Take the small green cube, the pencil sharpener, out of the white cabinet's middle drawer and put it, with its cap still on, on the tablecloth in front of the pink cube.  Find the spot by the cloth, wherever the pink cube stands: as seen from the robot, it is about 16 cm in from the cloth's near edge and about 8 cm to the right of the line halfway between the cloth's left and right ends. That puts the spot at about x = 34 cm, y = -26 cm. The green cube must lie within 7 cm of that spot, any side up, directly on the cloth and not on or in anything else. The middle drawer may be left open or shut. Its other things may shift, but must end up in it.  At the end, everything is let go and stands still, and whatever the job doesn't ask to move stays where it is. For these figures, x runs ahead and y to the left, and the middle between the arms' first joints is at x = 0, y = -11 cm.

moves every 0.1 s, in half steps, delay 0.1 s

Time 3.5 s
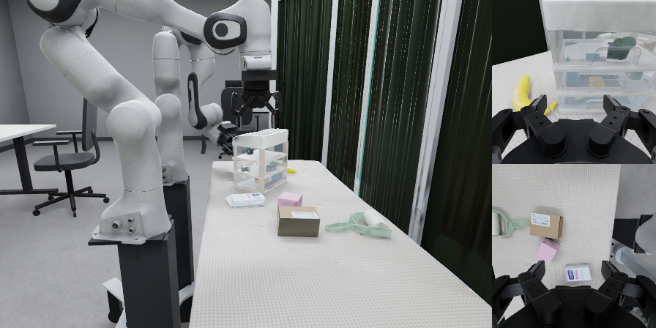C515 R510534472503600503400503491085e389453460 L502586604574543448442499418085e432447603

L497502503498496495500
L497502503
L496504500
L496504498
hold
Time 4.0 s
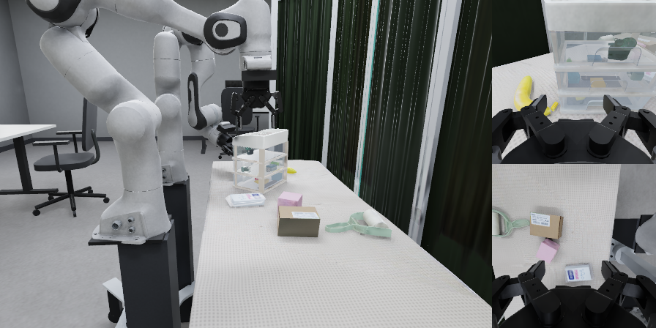C515 R510534472503600503400503491085e389453460 L502586605575541448444500417085e432447604

hold
hold
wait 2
L517506492
L531512485500498500500
L541520476
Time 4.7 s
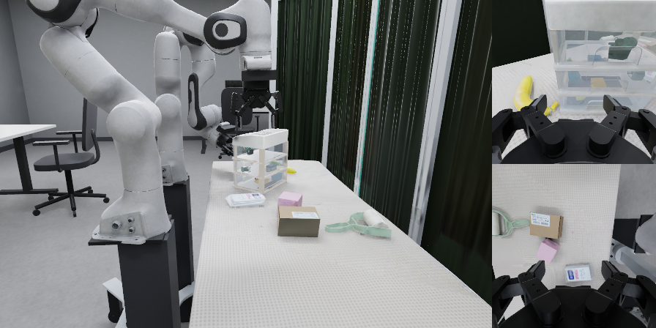C515 R510534472503600503400503491085e389453460 L502586605577540449445500417085e434448604

L545526467
L542524468
L538522473500504504500
R498502514500502500460 L531516479
R495504531499506502460 L525512483
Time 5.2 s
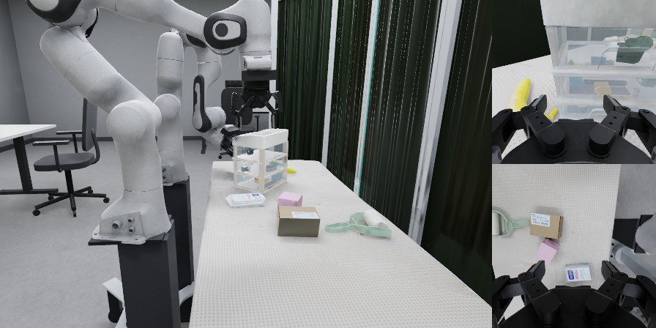C515 R510534472503600503400503491083e389453461 L508588601578539451446500416085e440449603

R491508557499510502462 L519508486
R487512580498512504471 L516506489
R483516595497514503481 L510506491
R480520601496516505491 L510506491
R483518584498514504500 L508506491
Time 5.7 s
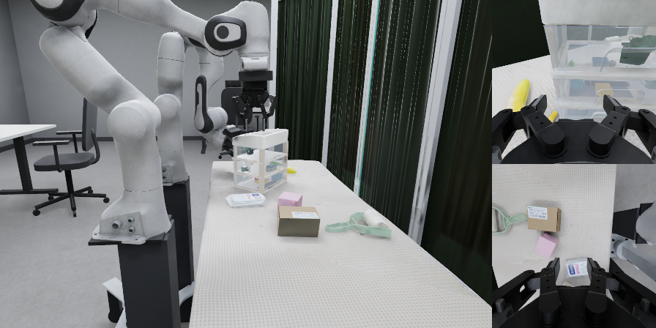C515 R508535483503600501400503497042e390453462 L510589600578540451446500416085e442450602

R484518582498516504500 L508506491
R485516585498516504500 L508506492
R486516583498516504500 L506506496
R484514591498516504500 L503504499
R483514595498516504500
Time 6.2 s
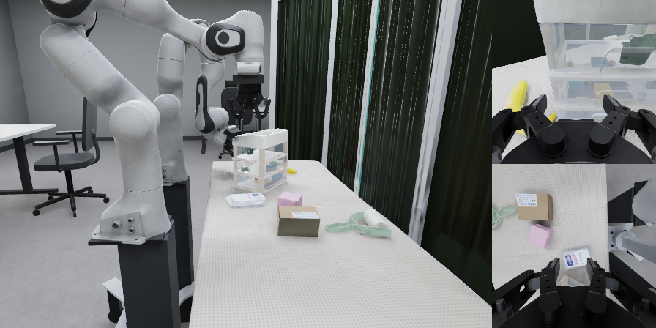C515 R504537498501600499400501505042e391452463 L511589599577540450445500417085e443450602

R483514589498516504500
R478514591498516504500
R475514594500516504500
R475512587500516504500
R470512589498516504500 L499500502502500501466
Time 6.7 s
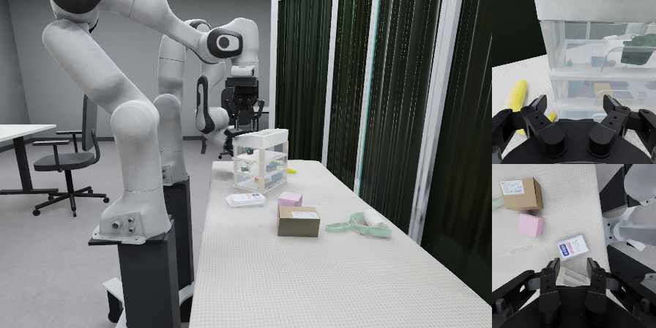C515 R500539513499600497401499514042e394451465 L511590599576540449445499416085e443450602

R465512590498518504500 L500500500502500501466
R464512583498516504500 L500498500502500501469
R459512585498516504500 L501498498500500500479
R454512585499516506500 L500496500500500500485
R457512579499516506500 L500496500501500498485
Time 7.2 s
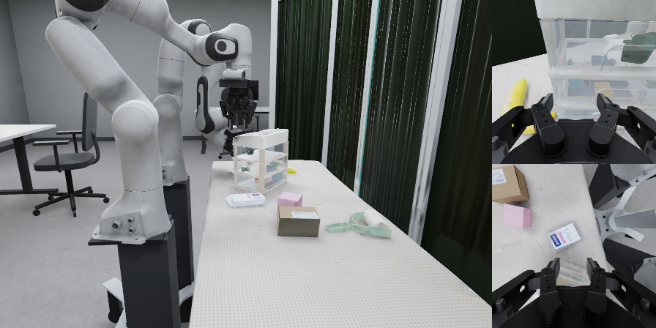C515 R492541529498600496403499524042e396450467 L511590599576541450445499416066e443450602

R452514581499516506500 L495496502501500498485
R449516583498518506500 L491496505
R451516577498516506500 L489496506
R448518580498516506500 L477496514
R447520582498516506500 L464496522
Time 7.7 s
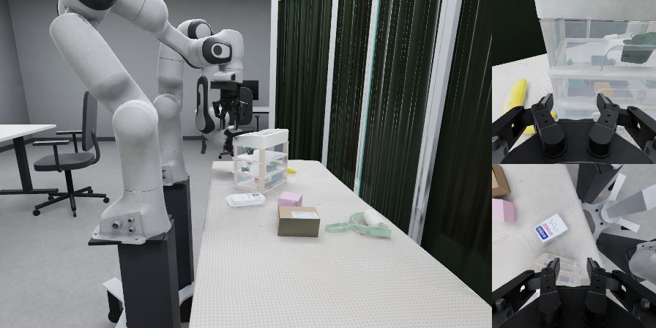C515 R484543541496600495405498532042e398449469 L511590599576541450445499416066e443450602

R451520577499516506500 L458496526
R452524580499516506500 L443496536
R454528585499518506500 L432496542
R459528580499516506500 L432496542
R459532585499516506500 L426496544
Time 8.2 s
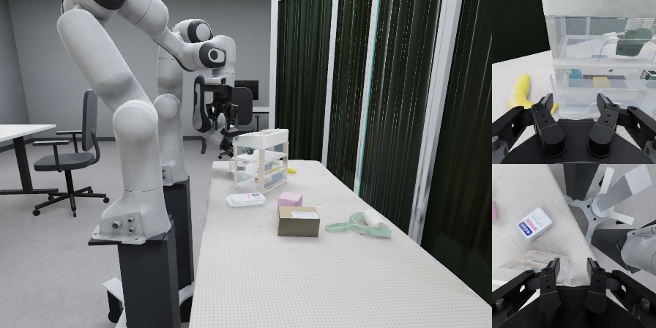C515 R475546554494600494409497540042e402448472 L505590604575542449445499417066e441450604

R461536585499518508500 L426496544
R468536580499516506500 L431496540
R475546578498516506500 L434496537
R481554579498518506500 L437496534
R486552572498516506500 L443496530
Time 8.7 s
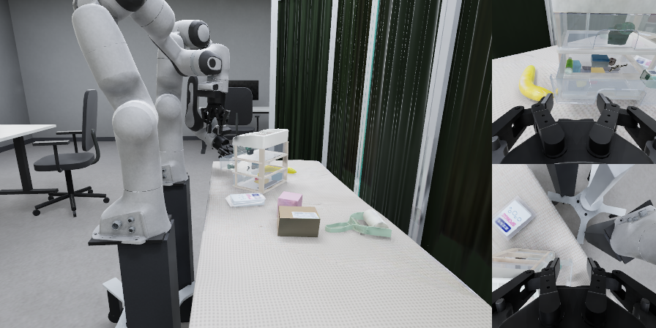C515 R467552568491599494413495549042e412447477 L495590611575543450445499417066e437449607

R497564568498512506500 L449496526
R508570562499508506500 L454496521
R512568553499506506500 L462496518
R514564543501504507500 L468496514
R515558535501504507500 L472496510
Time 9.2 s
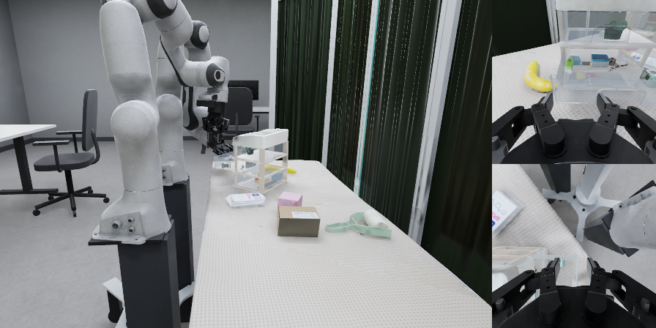C515 R467563577491599492416497553042e430446483 L489590615575543450445499417066e434449609

R514550528502504505500 L477496508
R514542523 L478496506498500495490
R512530518 L480496506498500495490
R511526516 L481496505498500495490
R510522513 L483496504498500495490
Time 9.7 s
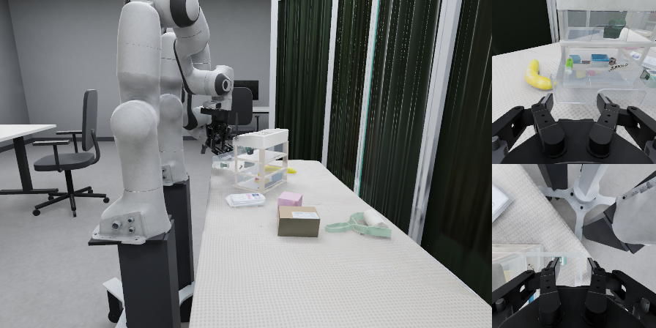C515 R469570580489599493416494555042e444449485 L487590616575543450445499417066e434449610

R510522513 L483496504498500495490
R508524512 L483496504498500495490
R508524512 L483496504498500495490
R503522512 L486496503498500495490
R502516512 L492496499
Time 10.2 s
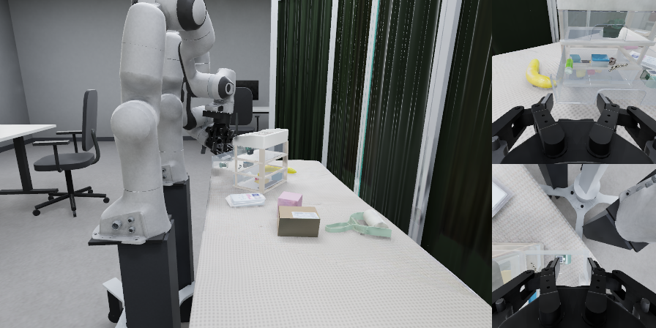C515 R471573581488599493417494555042e448450486 L486590617575543450445499416066e434449610

R500512511e508506512 L498496495
R500508509e504504511 L502496494
R500506509 L502496494
R499504506 L502496494
R500504504 L504496495
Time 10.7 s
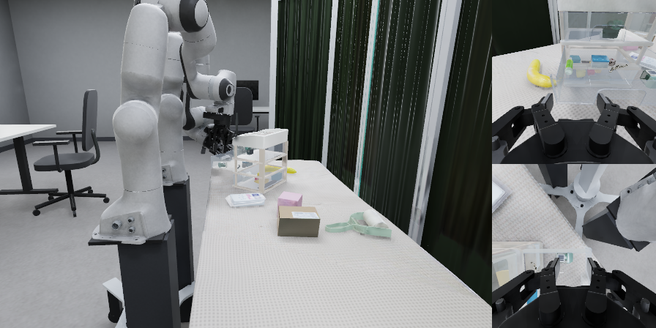C515 R471575581488599493417494555042e449451487 L485590617576541451446499416066e434450611

L502496494
L502496494
L502498494
L502498496
L503498497
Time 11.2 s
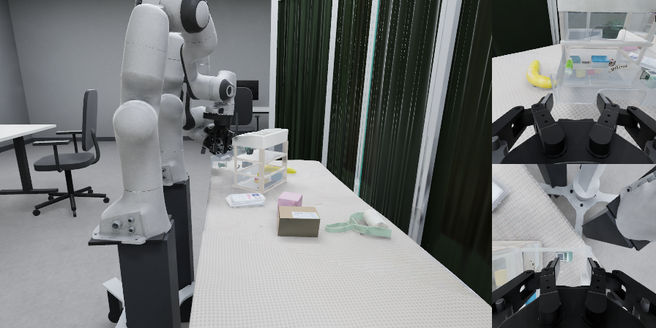C515 R471575582488599493417494555042e450451488 L485590617576541450445500416066e434450611

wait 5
R507512499498500495500
R516524498498498490500
R520536498497500488500
R520544498497500486500
R513546495498500490500
R505544493498500495500e504510521
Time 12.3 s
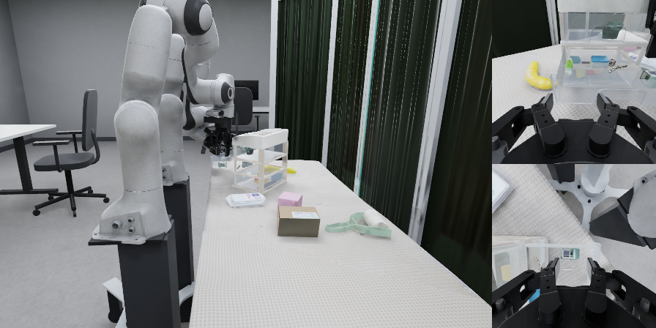C515 R475579582496600492416501555042e452453490 L485589616576541450445500417066e434450611

R498538490e497506518
R497532488
R494524489
R497520488
R498516488
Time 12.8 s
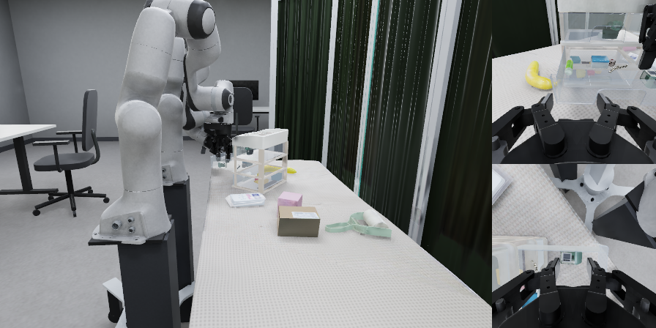C515 R475585581497600491416503554042e453454493 L485589616576541449445500417066e434450611

R498514490e486498507
R498510490e484496506
R495508491
R492502492
R490500493
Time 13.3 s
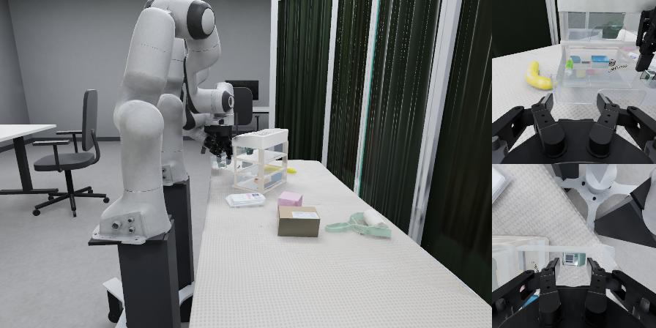C515 R476587581499600490416504555042e453455494 L485590616576541449445500417066e434450611

R490498493
R492498494
R492498494500498500475
R492498494498498499475
R495498496498498499479
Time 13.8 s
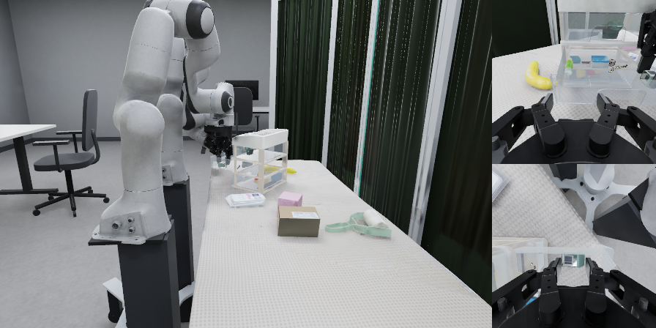C515 R475587581497600491417503555035e452454494 L485590616576541449445500417066e434450611

R502498496500500500484
R503498497500500500484
R503498497500500500484
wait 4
R503494499
R502486501
R498462504
R498440506
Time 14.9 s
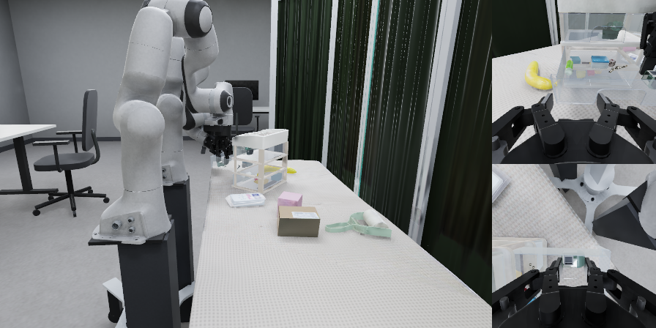C515 R474586580497600491416503555033e450453493 L485589616576541449445500417066e434449611

R492410508
R490388509
R493410506 L498502504
R499440502 L498502504
R504472500 L498502504
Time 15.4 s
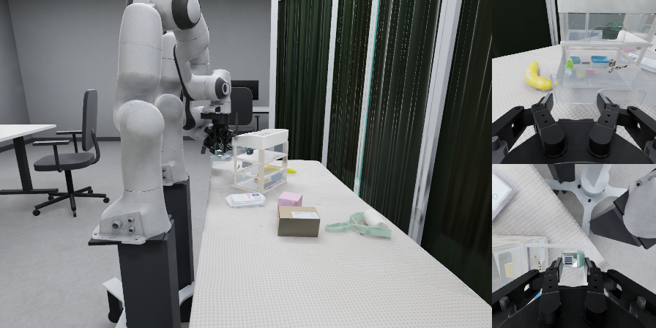C515 R472573582498600492416503555033e443450489 L485589616576541449445500417066e434449611

R507492499 L498502504
R508498501 L498502504
R508498501 L498502504
R505498504 L498502504
R503498508 L498502504
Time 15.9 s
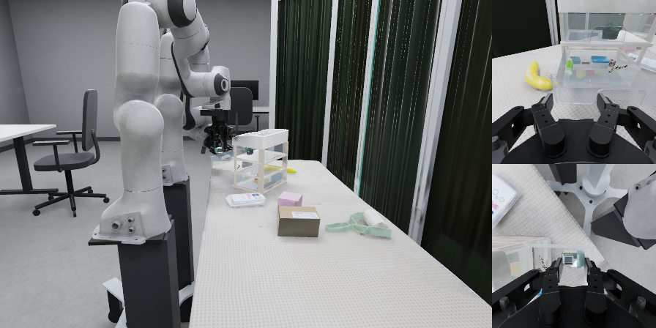C515 R472571581499600491416504555033e441449488 L485589616576541449445500417066e434449611

R500498511 L498502504
R500500511
R501500507
hold
hold
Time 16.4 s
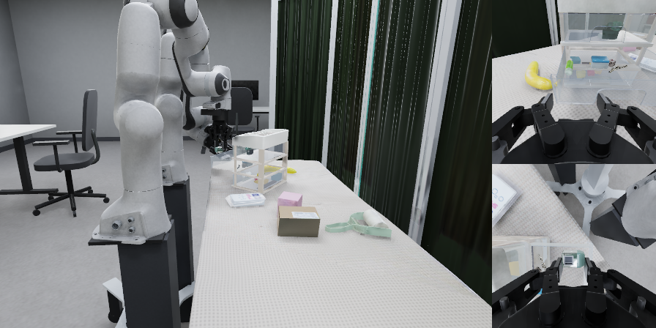C515 R472570582497600491416503555033e442449488 L485589616576541449445500417066e434449611

hold
hold
hold
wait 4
R487486484
R475470472
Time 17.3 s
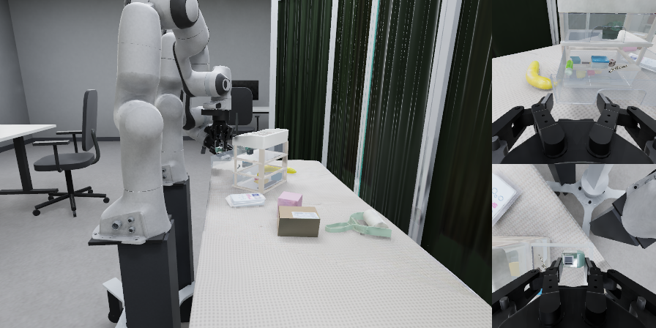C515 R473571582497600491416503555033e441449488 L485589616576541450445500416066e434449611

R467462446
R461458420
R468464414
R480474400
R490482391
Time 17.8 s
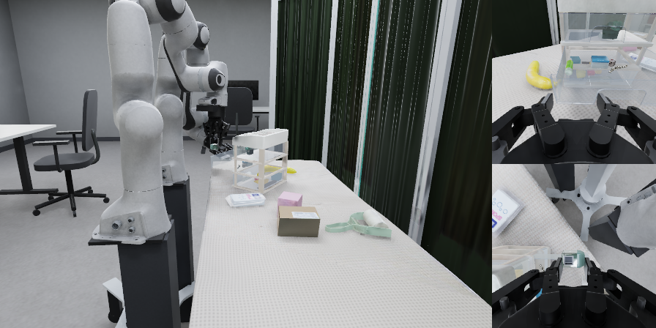C515 R467566575496599490416502554033e432447483 L485589616576541450445500416066e434449611

R497490385
R507496383 L501500498500500500519
R512498383 L501500498500500500519
R514500388 L501500498500500500519
R516504392 L498500495500502500510
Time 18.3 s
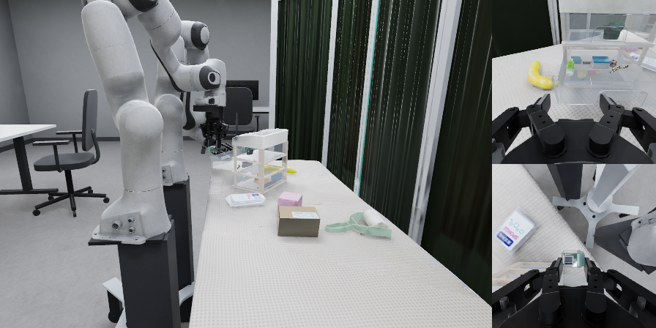C515 R469565555497599488416504554033e417445473 L485589617577541451446500416084e434450611

R519506395506500496490 L498502490
R520508399506500496490 L498502490
R524512404508500497490 L492500492
R529514408508500497490 L488498497
R534516412510500498490 L483496499
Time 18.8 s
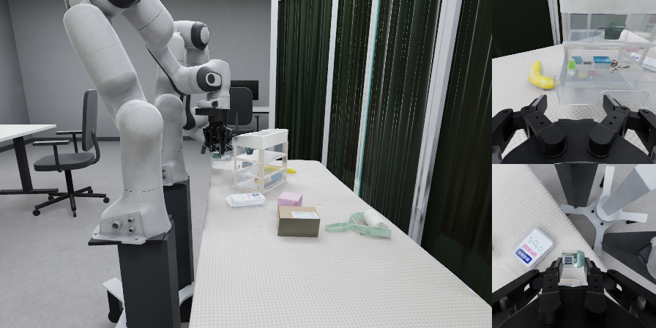C515 R474567538497599487416505555033e409446467 L485589617577541451446500416084e434449611

R539520415510500498490 L478494506
R547522416509500495490 L476490509
R549524417507500494490 L477486514
R554526416507498494490 L483482519
R557530418507498494490 L489480526
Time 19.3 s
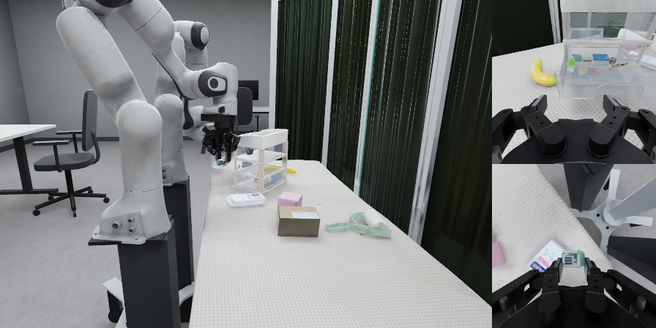C515 R481571523495599488417503555033e407447464 L482589619577542451446500416084e433449612

R558530421507498494490 L493478527
R559536423505498493490 L496478524
R558542427504498495490 L498478519
R557548433 L500478515494502499500
R558556438 L500482509494502499500
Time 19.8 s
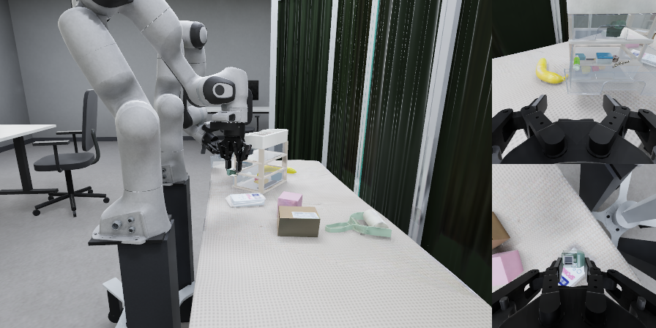C515 R491576509497599489416504555033e410446465 L481588624577543452446502416084e431449612

R559562440 L500484504494502499500
R557566444 L498484499494502498500
R550576450 L499484497494504498500
R548584455 L498486495494504498500
R540576467 L498486495494504498500
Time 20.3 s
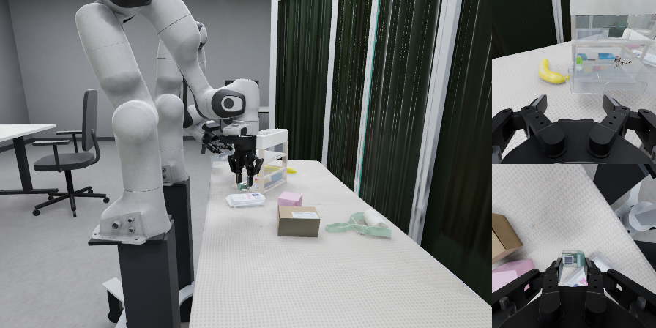C515 R501585498498599489416504555033e423445469 L481587625577542452446501416084e430449612

R532578477 L499488497
R529578484 L500490500
R522572494 L502494501
R517566501505504498490
R513552506505506498490
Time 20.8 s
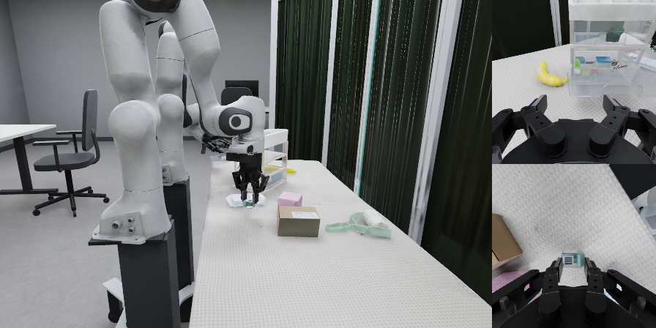C515 R505598492497599489415504553033e441446471 L481586625576541450445500416084e430449612

R510540507505506498490
R510526507503504497490
R511518505503504497490
R511510505504504495490
R509506504504506495490
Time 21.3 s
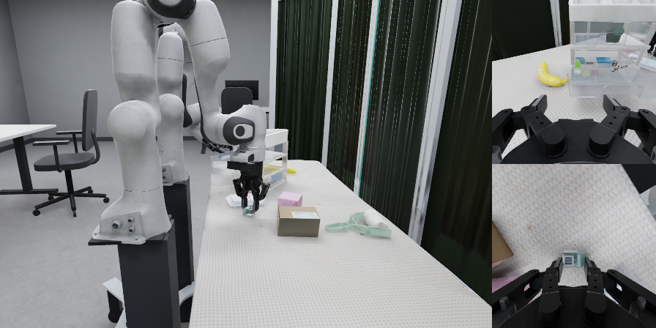C515 R505604493496599489415503553033e449448472 L481585625576540450445500416084e430449612

R508504501504506495490
R508504501503504497490
R508504501503504497522
R506504502502504496522
R504504502501502498522
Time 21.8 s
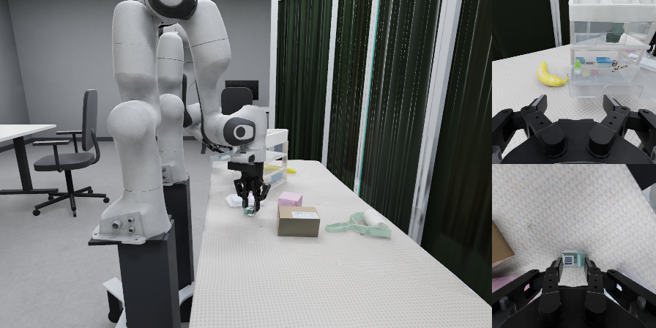C515 R506605493498600490416503554042e450448471 L481585625576540450445500416084e430449612

R501502503501502498512
hold
hold
hold
hold
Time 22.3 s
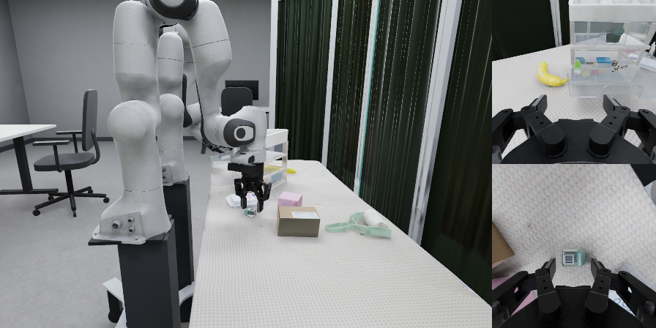C515 R507605493498600491417503555054e451448471 L481585625576540450445500416084e430449612

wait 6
R498488499
R498476499
R498448499
R496428498
R493428497
R491428496
R485436494
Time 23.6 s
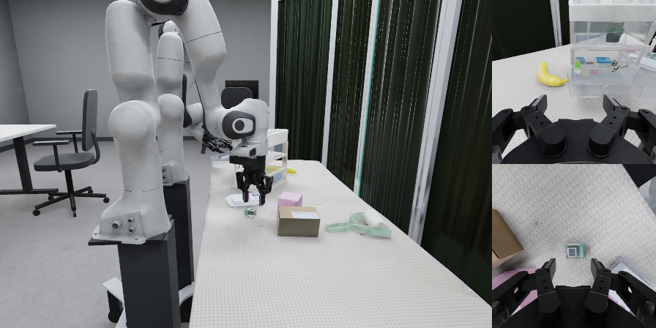C515 R509598494499600491417504556054e444446471 L481586625576540450445500416084e430449612

R481446494
R479454493
R479460493
R479466493
R481470494
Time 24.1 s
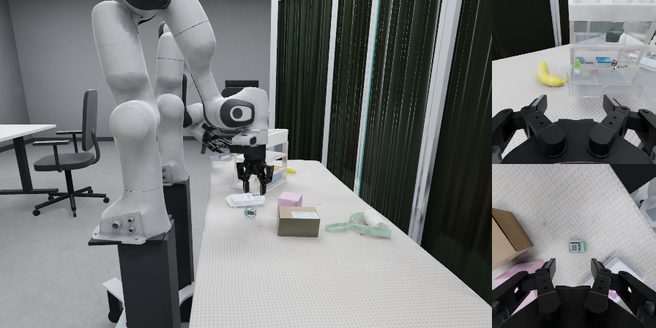C515 R509590494500600491417505556054e433445470 L481586625576541450445500417084e430449612

R481472494
R481472494
R481476494500496504500
R483482495500496504500
R482488497502496505500
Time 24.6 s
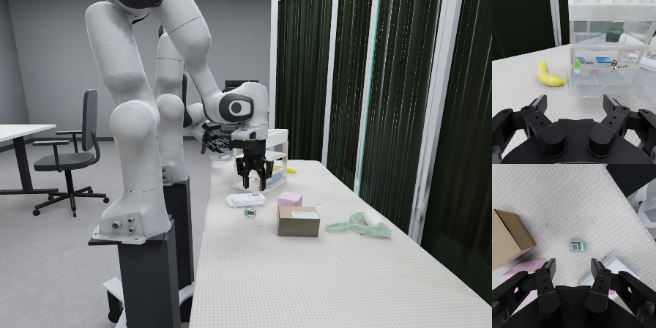C515 R509586494500599490417506556054e429444469 L481586625576541450445500417084e430449612

R482492497502496505500
R482494497502498505500
R483494495
R486494496
R491494496
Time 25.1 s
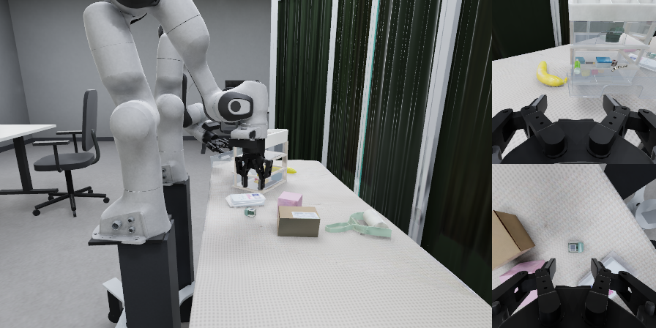C515 R507585493498600490417504555054e427444469 L481586625576541450445500417084e430449612

R494496498
hold
hold
hold
hold
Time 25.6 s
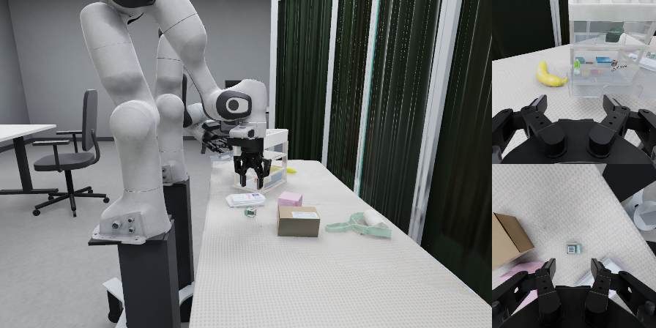C515 R506585493498600491416503555054e425444469 L481586625576541450445500417084e430449612

hold
hold
hold
hold
hold
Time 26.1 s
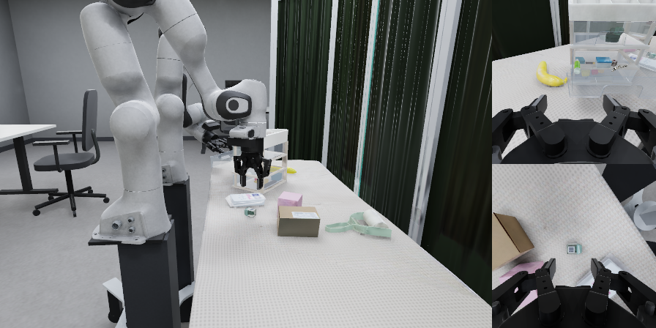C515 R506585493498600491416503555054e425444469 L481586625576541450445500417084e430449612

hold
hold
hold
hold
hold
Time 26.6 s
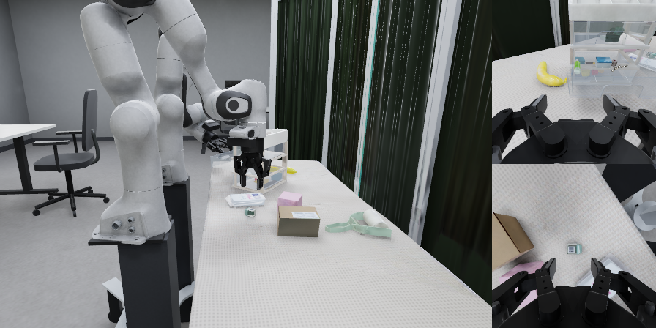C515 R506585493498600491416503555054e425444469 L481586625576541450445500417084e430449612

done
